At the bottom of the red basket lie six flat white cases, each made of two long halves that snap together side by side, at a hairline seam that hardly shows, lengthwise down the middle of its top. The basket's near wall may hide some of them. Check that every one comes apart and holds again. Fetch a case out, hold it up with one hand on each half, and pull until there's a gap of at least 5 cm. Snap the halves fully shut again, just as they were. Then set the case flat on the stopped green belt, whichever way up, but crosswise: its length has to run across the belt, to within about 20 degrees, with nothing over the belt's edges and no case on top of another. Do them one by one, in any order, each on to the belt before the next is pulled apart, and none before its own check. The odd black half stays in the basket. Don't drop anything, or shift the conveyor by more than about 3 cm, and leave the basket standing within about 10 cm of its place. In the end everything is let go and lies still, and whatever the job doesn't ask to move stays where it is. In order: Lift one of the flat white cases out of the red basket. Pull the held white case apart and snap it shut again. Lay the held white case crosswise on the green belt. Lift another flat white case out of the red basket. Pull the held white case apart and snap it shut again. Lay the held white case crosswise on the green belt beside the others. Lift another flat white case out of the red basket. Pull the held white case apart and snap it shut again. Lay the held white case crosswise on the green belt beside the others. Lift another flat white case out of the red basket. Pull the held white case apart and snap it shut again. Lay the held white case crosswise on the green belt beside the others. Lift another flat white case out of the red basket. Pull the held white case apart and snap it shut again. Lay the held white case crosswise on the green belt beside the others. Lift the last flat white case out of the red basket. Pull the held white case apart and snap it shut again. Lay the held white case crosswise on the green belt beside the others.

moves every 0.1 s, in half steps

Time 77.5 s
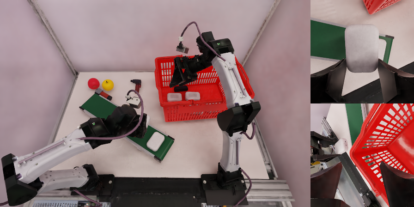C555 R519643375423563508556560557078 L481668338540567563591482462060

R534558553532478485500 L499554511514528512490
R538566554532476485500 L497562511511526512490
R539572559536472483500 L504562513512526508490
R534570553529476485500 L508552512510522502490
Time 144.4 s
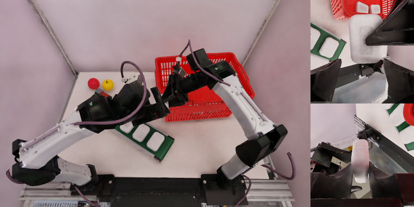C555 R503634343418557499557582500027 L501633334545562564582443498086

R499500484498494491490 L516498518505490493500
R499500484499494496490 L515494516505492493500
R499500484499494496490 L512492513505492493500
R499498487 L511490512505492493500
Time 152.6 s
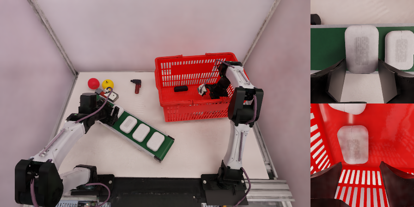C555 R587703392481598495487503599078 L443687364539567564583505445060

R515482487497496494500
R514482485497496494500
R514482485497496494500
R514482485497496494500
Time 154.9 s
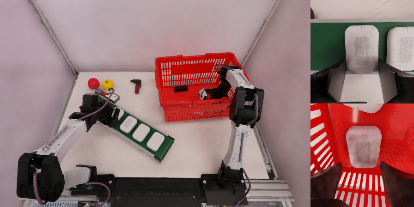C555 R589709387483598490485508599078 L443693364537572559583502445060

R509532513509498498500 L503528500490502501490
R509526513509498498500 L504520502493502501490
R509520513507498496500 L504514502
R509514510506500497500 L506508503
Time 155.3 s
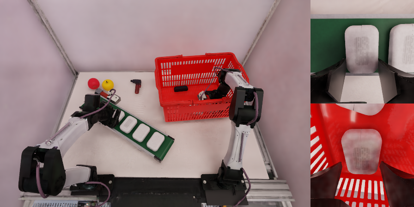C555 R589713388484598492484505599078 L443696363537575556583500445060

R510508508 L504504504
R508504506 L504504504
R507504502 L506504503
R507504502 L506504503
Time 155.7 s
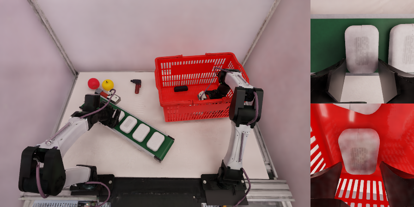C555 R589713389484599493484504599078 L443696363537575556583500445060

R506504500 L506504503
R506502500 L504504502
R504502499 L504504504
R503500500499498499460 L503504503500502500516
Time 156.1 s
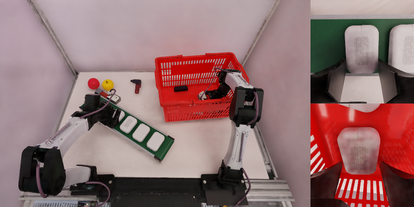C555 R590713389485599494485504599073 L443696364537574556583500445060

R503500500500498500460 L503504503500502500516
R500500500500498500460 L501504501500502500515
R500500500500500500460
R500500500500500500460 L499492499
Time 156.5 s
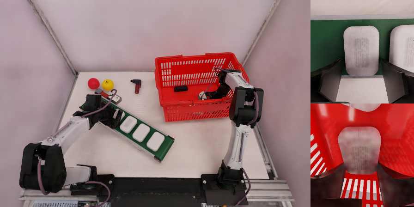C555 R590713389485599494484504599060 L443698364537575555583500444074

R500500500500500500460 L500492497
L500492497
R500488503 L500480497
R500474506 L500470497
R497452511 L500452497
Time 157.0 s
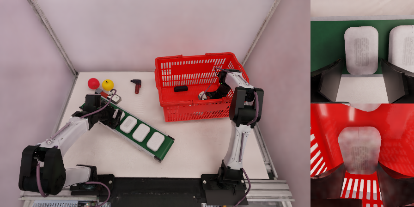C555 R590712389485599494484504599060 L443696364537574556583501444074

R496428517 L500436497
R485408516501506501490 L509410498493498495500
R471400507498510504490 L517396492488496489500
R438400497496522514490 L537392478477494480500
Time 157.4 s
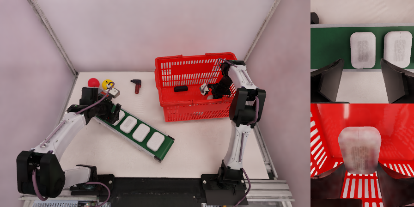C555 R591698394486599500486498599060 L444683366538573557583500444074

R410400492496534520490 L554398465466494471500
R380408490497544527490 L566408454454492464500
R368412487497550532490 L571418450445490460500
R371416485497556535490 L572428449440490460489
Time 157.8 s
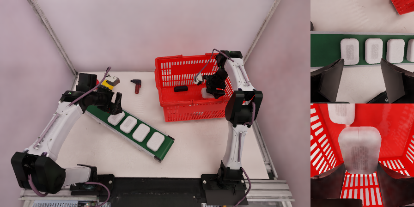C555 R577686395478598504502497600060 L452666364547573550583482447073

R376410485500560535490 L574430444440490460489
R381406481500560535490 L575426443440490460481
R379398480501560537490 L575422443440490460488
R378392475501560537490 L575418446440490460480
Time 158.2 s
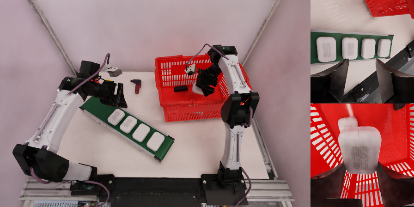C555 R564678393470595508524500597060 L461656360557573538580461454054

R381390473501560537490 L574416447440490460487
R383392466497560538490 L573412450438490461491
R384394461495560539490 L573408450437492463500
R388396456492558539490 L575406454437494466500
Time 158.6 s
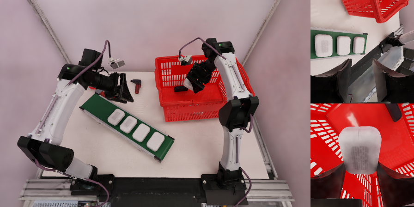C555 R548665388462591516551506586060 L473640357570567525571437468042

R389398452491558538490 L575404454435494467500
R391398448489556539490 L573414456436496471500
R391400442487556539490 L570420458438498476500
R398406438485552537490 L561448464446498482500
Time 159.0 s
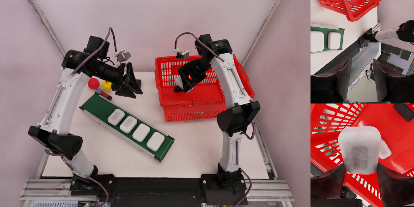C555 R535655380456588521569518570060 L484627354578561512562423483042

R405412440485550535490 L554470470454498488500
R421422448488542532490 L541492474462498491500
R425428447489540529490 L526492482473498494500
R425432444486538529490 L516492488482498495500
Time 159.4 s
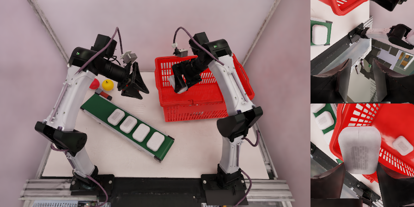C555 R525646372452585523579530553060 L489625351580559505560420493042

R429440448486534526490 L509494495486500496500
R429448443485534525490 L509496495489500497500
R431454438480536523490 L509496495489502497500
R435458440482534522490 L507496493489502497500
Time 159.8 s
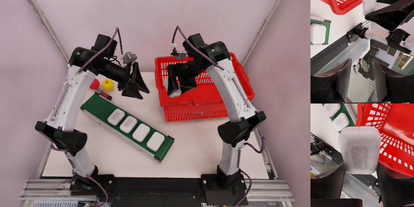C555 R518642363450584522583539540060 L490625351580559505559420495042

R432454440483534523490 L506496495492502497500
R434458438483534523490 L503498494493502498500
R435462443483534523490 L499498493
R438466449485530522490 L499498496
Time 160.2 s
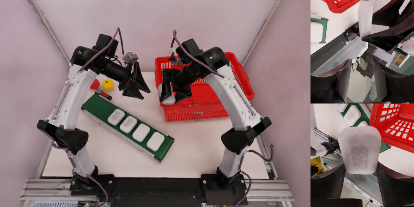C555 R510639351448584518585547524060 L490625351581558502558419498042

R443468457486528521490 L499498496
R449472470490524519490 L500500500
R454474476493522517490
R461476487498516515490
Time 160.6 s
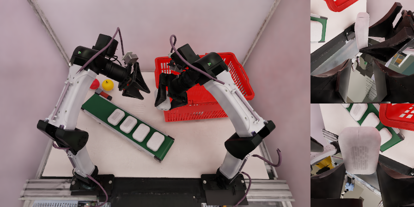C555 R504637343447583516585552509060 L490625350581558501558419498042

R465474491499514514490
R468476494502512514490
R469478493501510513490
R469478490502508514490
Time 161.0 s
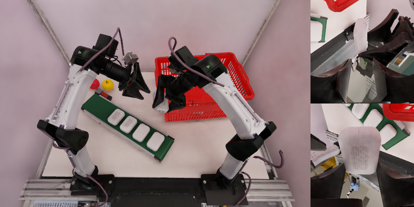C555 R502637340447583516584553503060 L490625351581558501558419498042

R469476490502508514490
R469478490502508514490
R472476496504506513490
R474478502505504512490
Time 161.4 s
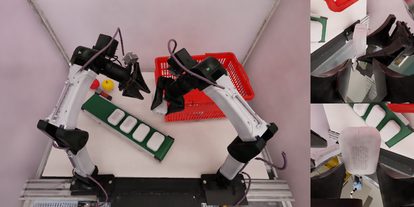C555 R501636338446583515584554500060 L490625351581558501558419498042

R478478506508504512490
R478480506508502512490
R478480506508502512490
R478480506508502512490
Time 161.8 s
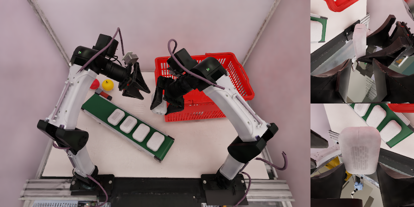C555 R501636338446583516584555499060 L490625351581558501558419498042

R481480506507500510490
R487486506507500507490
R493492504
R496494501
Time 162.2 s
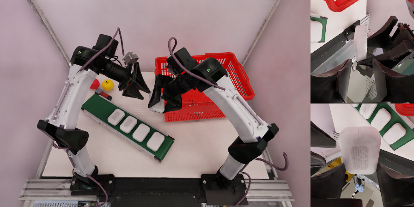C555 R498634339442580519581559501060 L490625351581558501558419498042

hold
hold
hold
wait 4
L510508502
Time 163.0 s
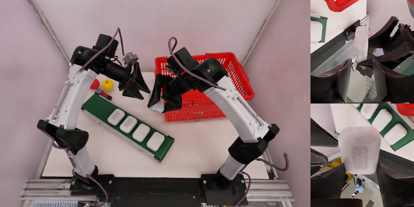C555 R498634339442579519581559501060 L490625351581558501558419498042

L520518504503498497500
L530526503
L532530503
L528514501504494496500
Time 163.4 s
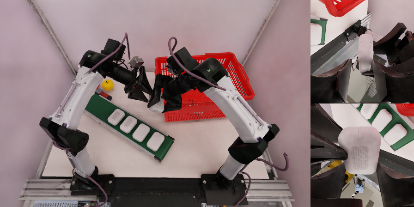C555 R498634339442579519581559501060 L496631351581558499558419498042

L524502500507494496500
L511494498507494496500
L503488497506494497500
L494490497504494499500
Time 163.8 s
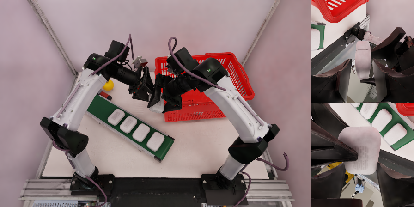C555 R498634339442579519581559501060 L499631352582557500557418496042

L492492494501494499500
L492492491
L492492491
L493490493503496500460
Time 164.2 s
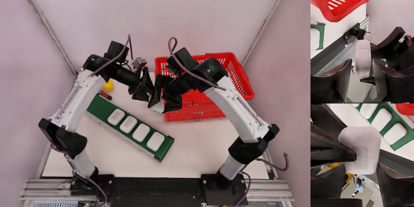C555 R498634339442579519581559501060 L498631351582557502557418497035

L494492497503498500460
L497500500500498500472
L499502501499500501473
L500502500500500500473
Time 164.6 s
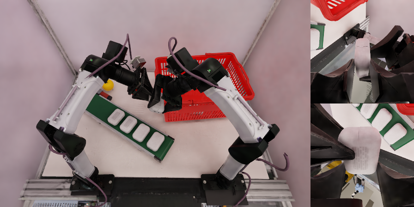C555 R498634339442579519581559501060 L498630351582557503557418497027

L500502500499500501473
R500502503499502499528
R500502503499502499528
R500502503499502499527
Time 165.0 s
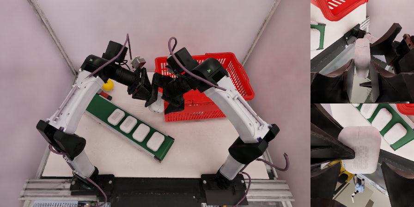C555 R498634339442579519581559501085 L498631351582557503557418497027

hold
hold
hold
hold
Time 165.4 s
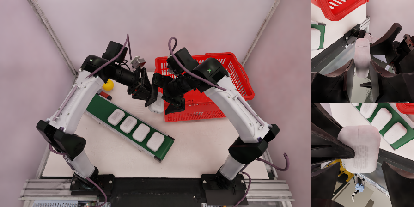C555 R498634338442579519581559501086 L498631351582557503557418497027

R504494499 L478480496499502496490
R509488495499498496500 L454462493496502493490
R510488493 L449458492498502491490
R521480487497494506500 L467472487498504480490
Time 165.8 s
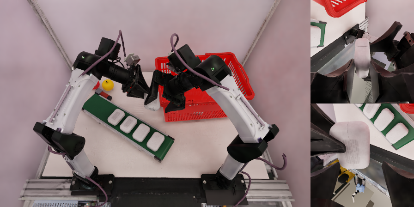C555 R498630338440578520579561502087 L493626351583556505556417498027

R535480479495492512500 L493496477497508473490
R545482475493488525500 L501506475497508467490
R544474474497486538500 L508488479505508461490
R525474474500480551500 L513474488511506458490
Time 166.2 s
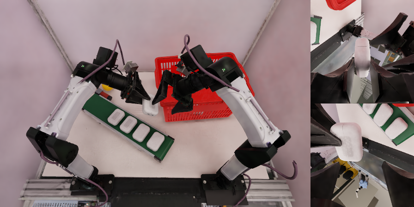C555 R506629336435574516575567497087 L492631348587549501549413503027

R505472485505478560500 L515472492512506460490
R490480498507476561500 L514476495509506462490
R483484505508476563500 L513478496508506464490
R480484507508476566500 L512480495509506465490
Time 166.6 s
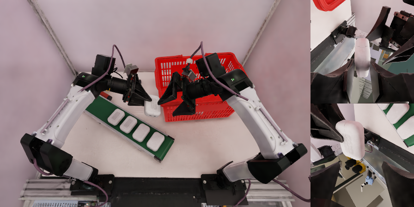C555 R508630336420559512559580498087 L494631346593538502538407502027

R481484506509478567500 L510480493507504466490
R483480505509480567500 L509478492509504468490
R483476505511480566500 L508478490510506467490
R483472505510482561500 L508478490510506467490
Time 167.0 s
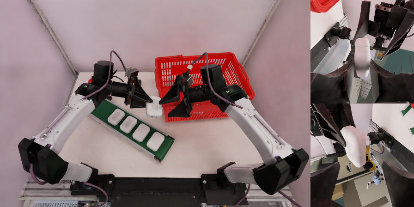C555 R506633338406534507534594497087 L495632346597525502525403503027

R483474505511482557500 L508480490510506469490
R483474502510484553500 L506480489510506469490
R486474499510486547500 L508478488511506471490
R492470494511488536500 L505478488511506477490
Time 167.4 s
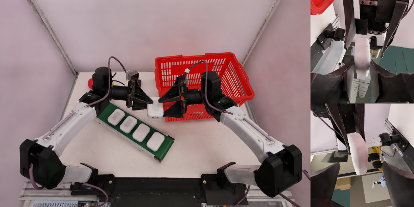C555 R503634340401513504513599496087 L496633345599515502515401504027

R492472491513490529485 L505476488512504478490
R489480491512490522485 L504478486512504478490
R488496492506492519488 L504488483510504478490
R485506492504492510481 L505490482510504478490
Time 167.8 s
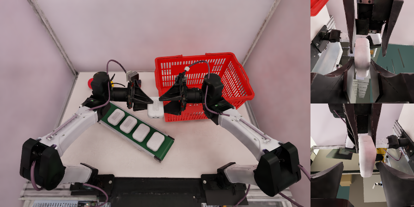C555 R502631341400502503502600500070 L496633345600507502507400503027

R482510489501492504482 L507488483510504478490
R488508489501494501487 L506484486511502482490
R492508491 L505486490509502486490
R496508496 L503492494506500492490
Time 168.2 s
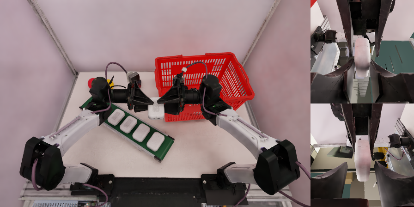C555 R500631340400501501501600499055 L497631343600499501499400500027

R496508496 L503500497506500495490
R496508496 L501506499
R496508496 L501508499
R497510497 L501508499
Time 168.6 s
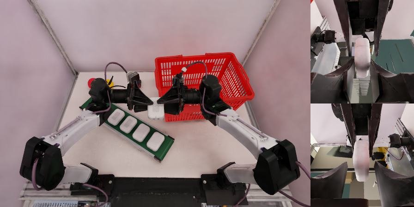C555 R500630339400501500501600500055 L497631342600498500498400499027

R499510499 L503506500
R500510500 L503502503
R500508500 L501502504
L501502504
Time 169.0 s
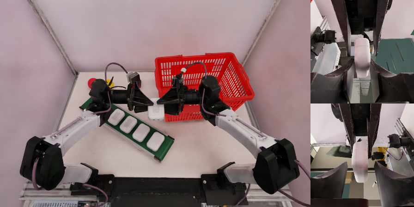C555 R500631339400501500501600500055 L497631342600498500498400498027

L501502504
hold
hold
R500500500501500499460
R500500500501500499460
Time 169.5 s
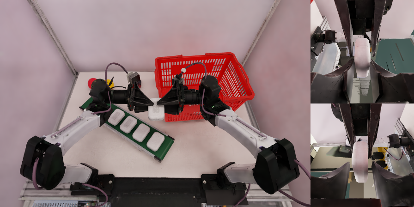C555 R500632339400501500501600500036 L497631342600498500498400498027

R500500500501500499460
R500500500499500499474
R500500500499500499474
R500500500499500499474
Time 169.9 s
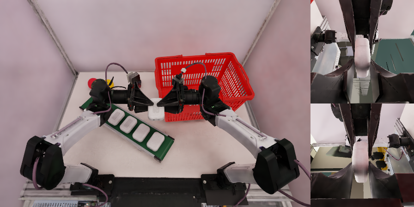C555 R500632339400501500501600500027 L497631342600498500498400499027

R510500499501502499490 L489500502
R521498500503506500490 L477500502
R536498498 L464498502
R547496495 L453498499
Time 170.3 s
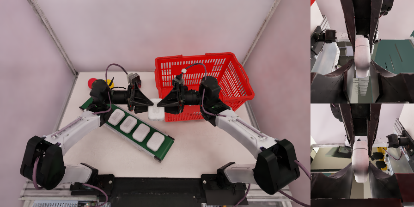C555 R500633340400502501502600500027 L497632343600498500498400501027

R557494494 L442494498
R563490492 L437490495
R546490485 L451488482506506500490
R538494485 L463490474506510500490
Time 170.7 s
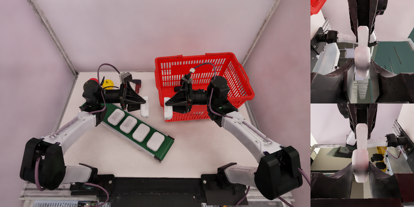C555 R508632340400502503502600500027 L489632345600498504498400501027

R525496486 L473492476506510500490
R518496490 L481494479506508500490
R505494490 L493496480504506502490
R496492493 L502496482503506500490
